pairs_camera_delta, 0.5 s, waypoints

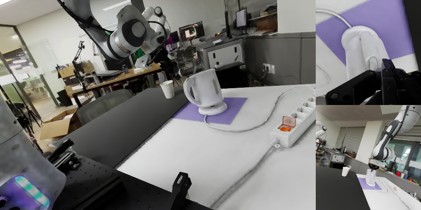R 90 -130 753, 63 64 45, -40 -23 89, 3. Camera 379, -28 -89 -35

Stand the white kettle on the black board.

position x=+27 y=-26 z=+1 rotation rx=-5.5 ry=+3.9 rz=-1.9 grip=+68
